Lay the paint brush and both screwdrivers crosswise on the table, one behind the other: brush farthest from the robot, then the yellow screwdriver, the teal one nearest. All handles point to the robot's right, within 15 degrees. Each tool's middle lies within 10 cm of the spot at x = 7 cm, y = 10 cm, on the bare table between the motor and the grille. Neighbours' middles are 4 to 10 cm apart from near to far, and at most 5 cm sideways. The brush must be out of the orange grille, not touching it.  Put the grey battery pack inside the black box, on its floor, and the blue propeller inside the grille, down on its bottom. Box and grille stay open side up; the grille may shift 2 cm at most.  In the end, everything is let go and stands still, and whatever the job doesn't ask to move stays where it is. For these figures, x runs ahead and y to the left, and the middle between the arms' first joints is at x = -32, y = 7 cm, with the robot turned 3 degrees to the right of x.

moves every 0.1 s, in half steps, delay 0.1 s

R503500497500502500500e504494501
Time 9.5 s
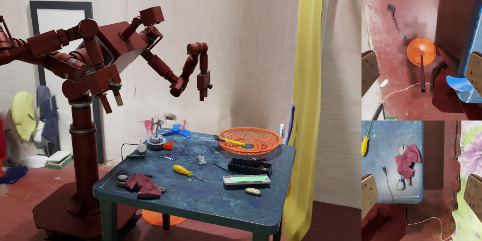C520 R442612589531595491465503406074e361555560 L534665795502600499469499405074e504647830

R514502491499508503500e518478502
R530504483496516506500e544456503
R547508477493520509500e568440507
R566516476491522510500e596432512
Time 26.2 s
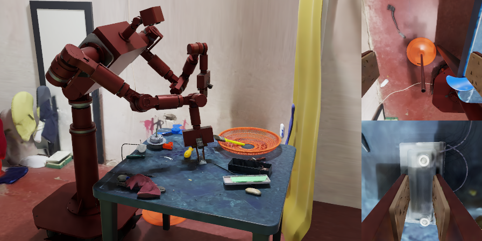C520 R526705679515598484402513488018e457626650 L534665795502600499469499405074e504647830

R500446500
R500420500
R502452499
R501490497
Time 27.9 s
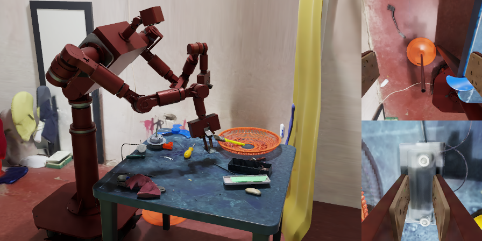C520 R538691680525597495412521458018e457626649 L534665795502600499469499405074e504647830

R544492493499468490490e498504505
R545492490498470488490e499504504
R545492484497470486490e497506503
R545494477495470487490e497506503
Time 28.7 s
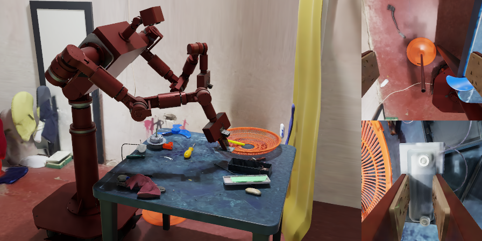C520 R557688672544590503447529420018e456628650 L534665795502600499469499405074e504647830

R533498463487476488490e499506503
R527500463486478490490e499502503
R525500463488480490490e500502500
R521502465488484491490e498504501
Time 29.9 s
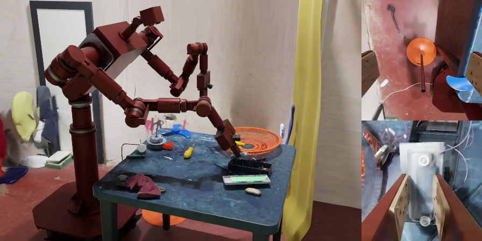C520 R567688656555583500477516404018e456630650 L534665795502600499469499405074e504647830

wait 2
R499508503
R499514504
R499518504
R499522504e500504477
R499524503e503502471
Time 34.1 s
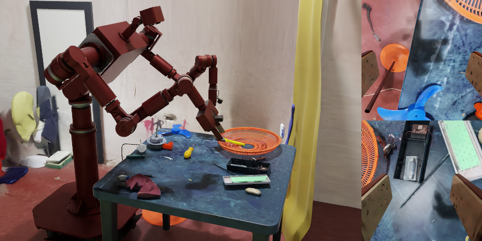C520 R546662646555583501477516404050e448640630 L547677745503600492494492400074e514637807

L548534372498472488500e520448419
L553524392498472484500e513450425
L556518412497474480500e509454435
L552508432495480480500e505462449
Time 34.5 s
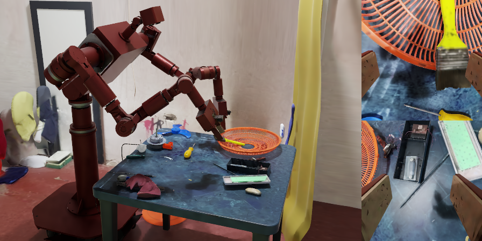C520 R546662646555583501477516404050e448640630 L558684721516598492515490402074e517627792

L543502453497484486500e501470461
L525500474497490492500e500482477
L509498490e500494494
hold
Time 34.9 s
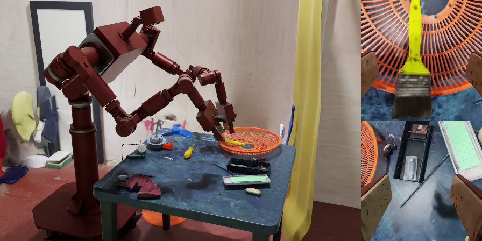C520 R546662646555583501477516404050e448640630 L563684714523597491522486403074e518622785

hold
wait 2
L500506500502500499495
L503514501500500500495
L503520501500500500490
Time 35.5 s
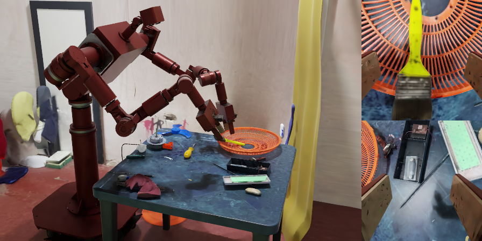C520 R546662646555583501477516404050e448640630 L564685714523597491522486404071e517623785

L501524502500500500491
L503524503500500500489
L503524503500500500490
L503524503500500500488
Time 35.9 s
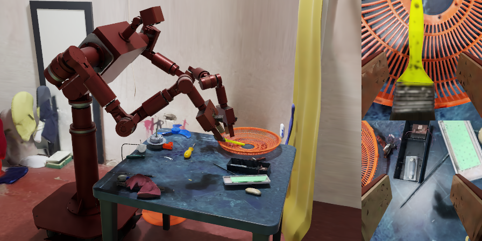C520 R546662646555583501477516404050e448640630 L565690715523597491523486404055e516624785

L503524503500498500490
L503524503500498500490
L503524503500500500492
L503524501500500500495e502496499
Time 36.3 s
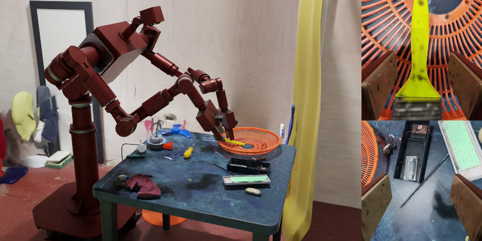C520 R546662646555583501477516404050e448640630 L566695715523597492523486404040e516626785

L500524500e501496497
L500518500
L500512500
L500506500500500500494
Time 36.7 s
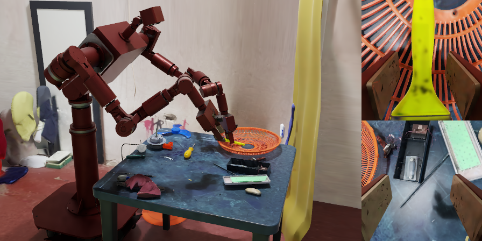C520 R546662646555583501477516404050e448640630 L566699715523597492524486404038e515626785

L500502500500500500494
L500500500500500500488
L500500500500500500488
L500500500500500500488
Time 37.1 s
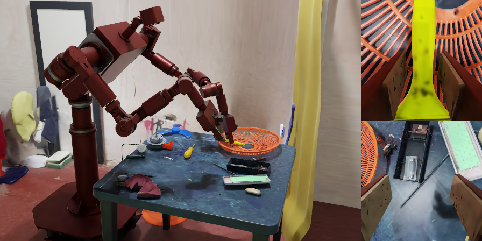C520 R546662646555583501477516404050e448640630 L566699715523597492524486404023e515626785

L500500500500500500488
L500500500500500500491
L500500500500500500494
L500500500500500500494
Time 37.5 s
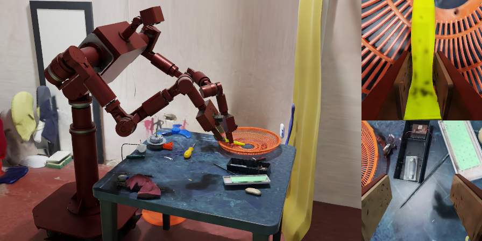C520 R546662646555583501477516404050e448640630 L566699715523597492524486404017e515626785

L500492500500500500504
L500482500
L500458500
L500434500
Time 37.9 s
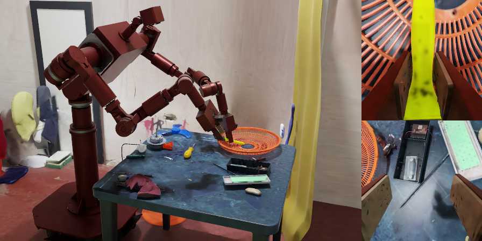C520 R546662646555583501477516404050e448640630 L566695715523597492523487404017e516624785

L502424499
L502422499
L502454499
L501488502
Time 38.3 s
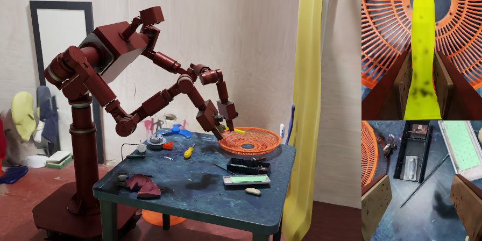C520 R546662646555583501477516404050e448640630 L566681715524597491523486404017e520620786

L499500503
L500502500
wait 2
L492500496502512499500
L487500492501522497500
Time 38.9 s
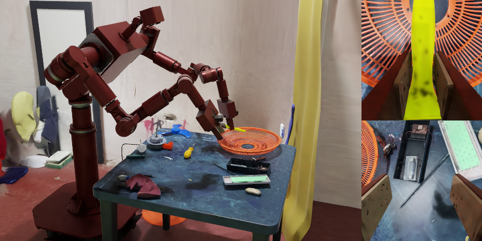C520 R546662646555583501477516404050e448640630 L565681715524597491520487403017e520620787

L481500488499528496500
L476500487499534496500
L477502489501534496500
L476502487501534496500
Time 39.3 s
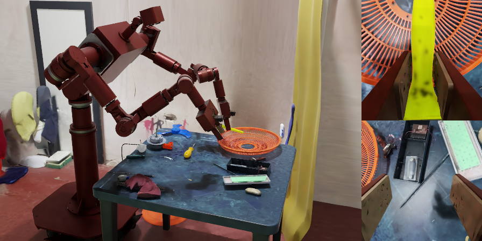C520 R546662646555583501477516404050e448640630 L560681713524596486495486401017e520621790

L476500487499534496500
L476500487499534496500
L476502487499534496500
L476502487499534496500
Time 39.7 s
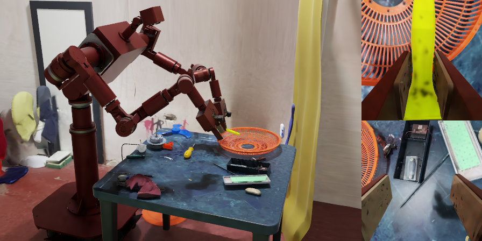C520 R546662646555583501477516404050e448640630 L555681709522595479468486406017e521622794

L477500489499534496500
L476500487497534497500
L476502487497534499500
L476502487499532498500
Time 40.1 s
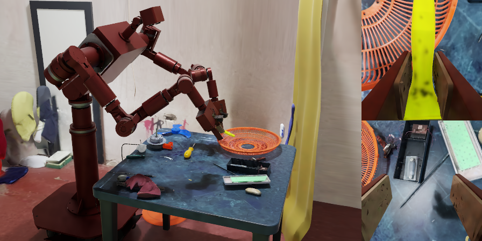C520 R546662646555583501477516404050e448640630 L550681707517594472443486419017e521623797

L476502487497532497500
L476502487497534497500
L477504489497534497500
L476506487497534497500
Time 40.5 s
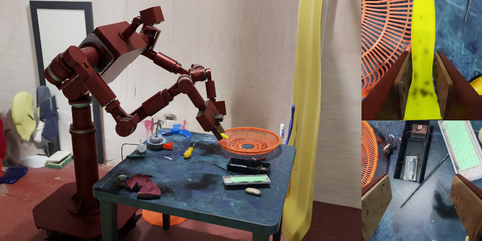C520 R546662646555583501477516404050e448640630 L544681704512593466423487437017e522623798

L479510488497532499500
L478510487496530499500
L476512487496530499500
L480514490497528499500
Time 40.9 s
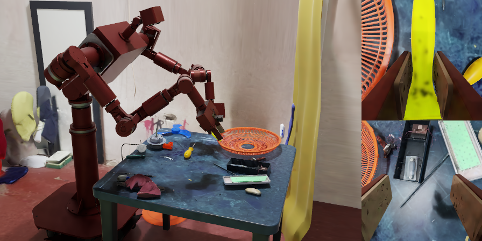C520 R546662646555583501477516404050e448640630 L539683701503592461410486459017e522624799

L481516490497526499500
L481518490497526499500
L482518492496524501500
L482520492496524501500
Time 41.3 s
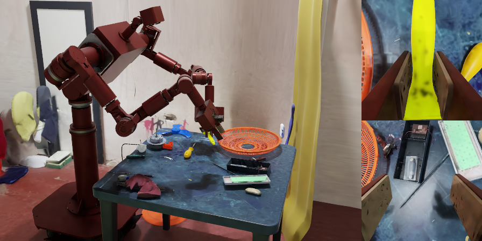C520 R546662646555583501477516404050e448640630 L535687700496591459403486479017e521625798

L482522492498522501500
L484520491498520501500
L484520491497522499500
L484522491498522501500
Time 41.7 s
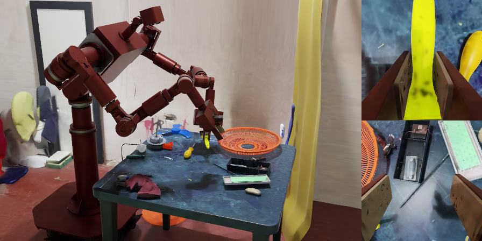C520 R546662646555583501477516404050e448640630 L532691698489591459401487496017e520626796

L484522491496520501500
L484520491496520501500
L483522493498520501500
L482520492498520501500
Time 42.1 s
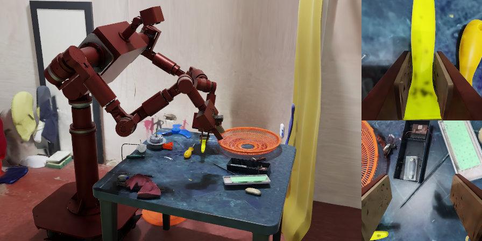C520 R546662646555583501477516404050e448640630 L528696696482590459402486513017e518626793

L485522493498518501500
L487522492498516501500
L492524494498512501500
L495526498498506501500
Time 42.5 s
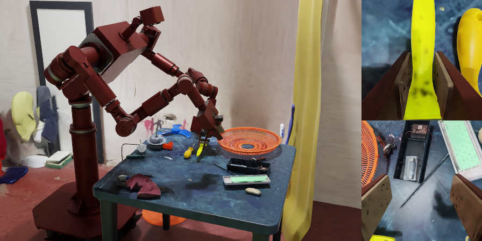C520 R546662646555583501477516404050e448640630 L526701695477589461404487526017e516627790

L497522499
L499518498
L499510498500500500514
L498502501500500500514
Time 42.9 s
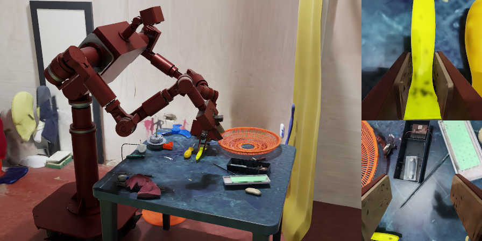C520 R546662646555583501477516404050e448640630 L525705695476589461405486526026e515629788

hold
hold
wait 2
L501480502
L499460504
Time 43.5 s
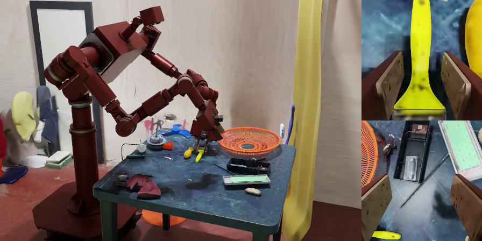C520 R546662646555583501477516404050e448640630 L524704695476589461405486526031e516628790

L500442517500500500517
L496428531500500500517
L496426537502500499518
L498428537502500499515
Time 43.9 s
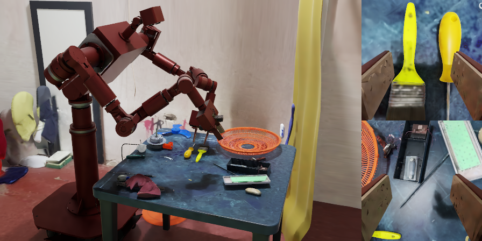C520 R546662646555583501477516404050e448640630 L523689700476589461405485526059e520625796

L499460520
L502492506
hold
hold
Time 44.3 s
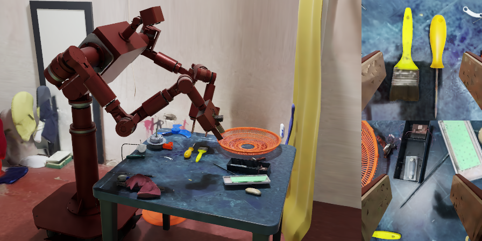C520 R546662646555583501477516404050e448640630 L524683703476589461405486526062e522623800

hold
L497500503499504498500e499502504
L492502513499512498500e501502510
L484506527501520496500e504500516
L478508540500530494500e504500524
L474508552499538492500e504500528
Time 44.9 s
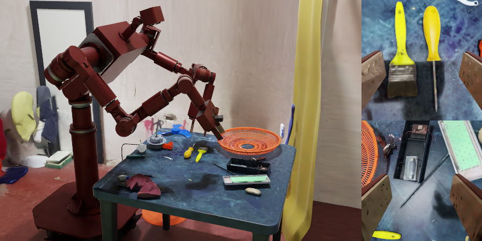C520 R546662646555583501477516404050e448640630 L521685708474590465409490541062e523623803

L469510562501544491500e506500534
L464512572502552493500e504498535
L460510578500556494500e503500539
L458508583498556494500e503498544
